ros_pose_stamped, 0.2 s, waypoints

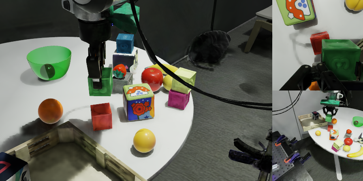R 636 -28 162, 0 -1 -100, -42 91 -1, 48. Camera 225 570 572, 39 -76 -52, -89 -45 0
pose: {position: {x: 0.6360, y: -0.0276, z: 0.1624}, orientation: {x: 0.213, y: -0.977, z: 0.003, w: 0.001}}
gripper: {position: 0.0482}

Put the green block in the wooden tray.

pose: {position: {x: 0.6367, y: -0.0268, z: 0.1642}, orientation: {x: 0.213, y: -0.977, z: 0.002, w: 0.000}}
gripper: {position: 0.0083}
